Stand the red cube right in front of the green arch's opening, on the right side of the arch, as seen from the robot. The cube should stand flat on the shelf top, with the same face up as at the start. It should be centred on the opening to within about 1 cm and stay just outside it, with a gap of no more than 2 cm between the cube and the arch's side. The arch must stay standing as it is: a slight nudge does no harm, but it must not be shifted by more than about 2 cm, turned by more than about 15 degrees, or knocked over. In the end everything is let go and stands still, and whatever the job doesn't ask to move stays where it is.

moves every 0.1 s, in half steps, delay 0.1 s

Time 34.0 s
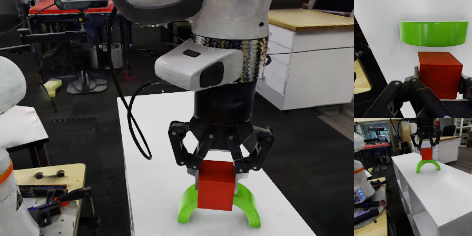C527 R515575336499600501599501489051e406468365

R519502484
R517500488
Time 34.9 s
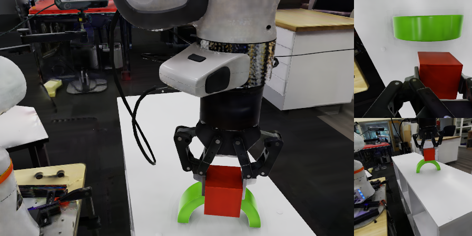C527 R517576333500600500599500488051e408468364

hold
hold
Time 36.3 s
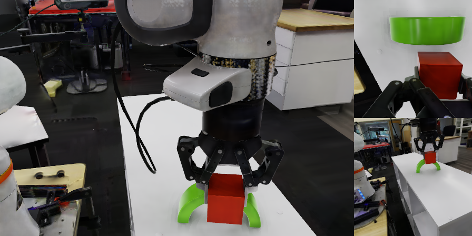C527 R518583334500600500599499490051e412468362

R496564500
R496552500
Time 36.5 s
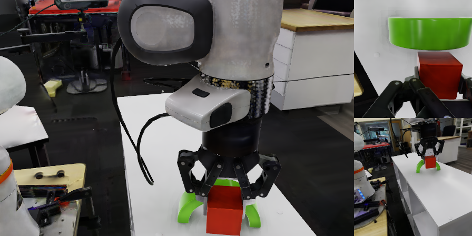C527 R518588334500600500600500491051e415468361

R496540500
R494534501
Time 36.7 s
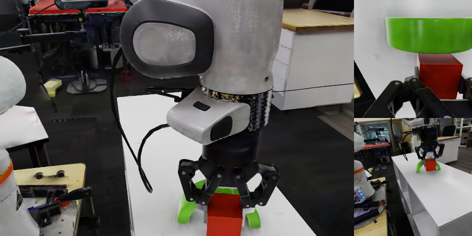C527 R518591334500600500600500491051e416468361

R494530501
R492528501
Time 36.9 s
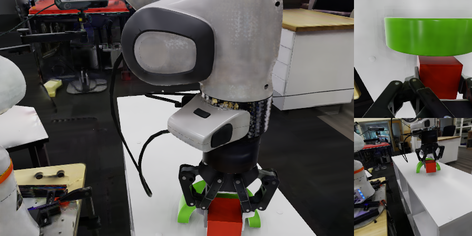C527 R518593334500600500600500491051e418468360

R492528501
R492528501
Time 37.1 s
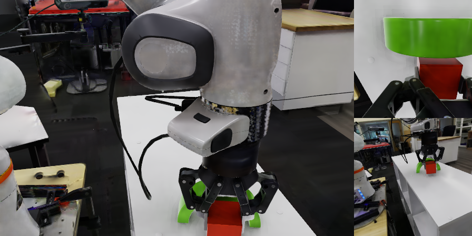C527 R518594334500600500600500491051e418469360

R492522501
R492516501
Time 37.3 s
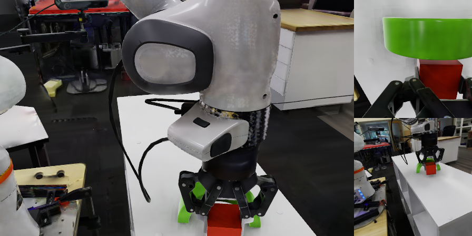C527 R518595334500600500600500491051e419469360

R492512501
R494508501
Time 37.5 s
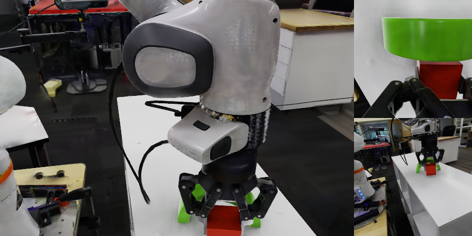C527 R518596334500600500600500491051e419469360

R494506501
R496504500
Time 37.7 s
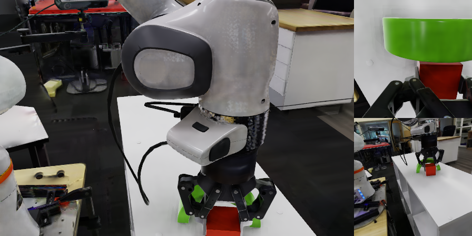C527 R518597334500600500600500492051e419469360

hold
hold
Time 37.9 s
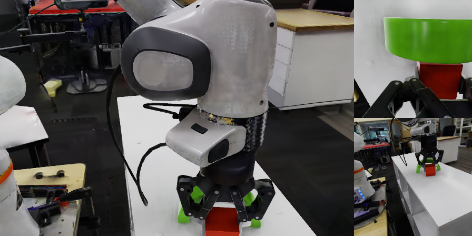C527 R518597334500600500600500492051e419469360

hold
hold
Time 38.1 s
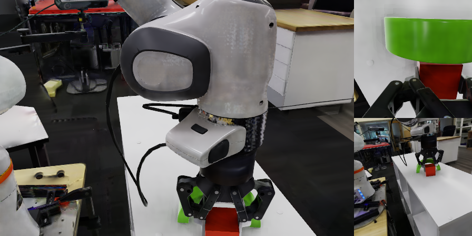C527 R518597334500600500600500493051e419469360

R498500500500502500537
R498500500500502500537
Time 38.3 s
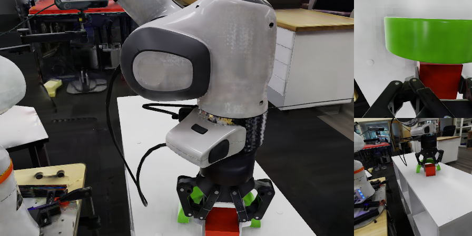C527 R518597334500600500600500493051e419469360

R498500500500502500537
R498500500500502500529
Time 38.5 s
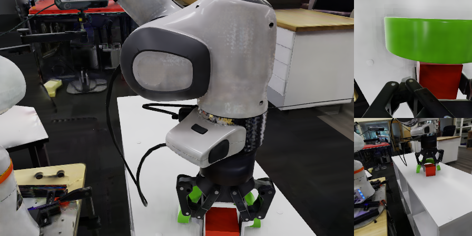C527 R518597334500600500600500493069e419469360

R498500500500502500520
R498500498500502500510
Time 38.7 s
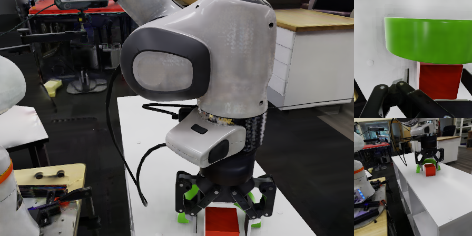C527 R517597334500600500600500493088e419469360

R500498498
R500498500
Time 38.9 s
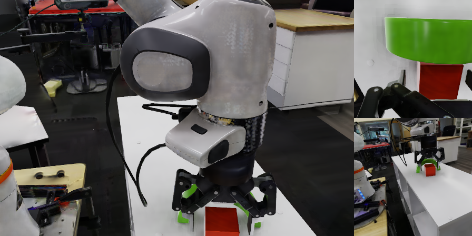C527 R517597334500600500600500493088e419469360

hold
hold
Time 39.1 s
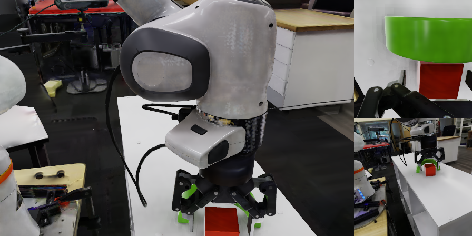C527 R517597334500600500600500493088e419469360

hold
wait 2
R500468500
